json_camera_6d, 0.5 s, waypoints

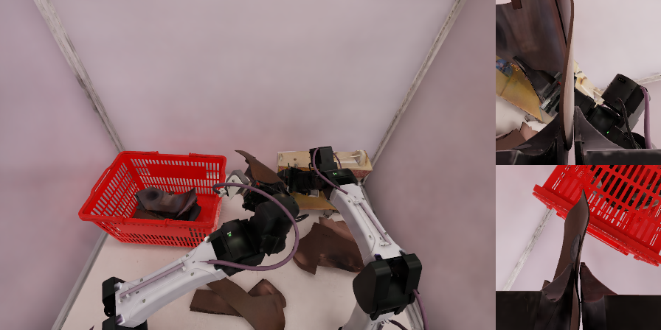R 79 52 770, -65 11 75, -12 96 -24, 4. L 73 49 600, -1 -62 78, 51 -68 -53, 2. Camera 878, 0 -71 -71
{"right": {"position": [0.079, 0.052, 0.770], "rotation": [0.748, 0.249, 0.616, -0.120, 0.963, -0.243], "gripper": 0.004}, "left": {"position": [0.073, 0.049, 0.600], "rotation": [-0.858, -0.396, -0.327, 0.513, -0.678, -0.527], "gripper": 0.002}}

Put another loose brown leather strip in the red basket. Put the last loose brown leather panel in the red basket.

{"right": {"position": [0.080, 0.050, 0.768], "rotation": [0.746, 0.243, 0.620, -0.117, 0.964, -0.237], "gripper": 0.020}, "left": {"position": [0.072, 0.048, 0.600], "rotation": [-0.861, -0.391, -0.327, 0.509, -0.680, -0.528], "gripper": 0.000}}
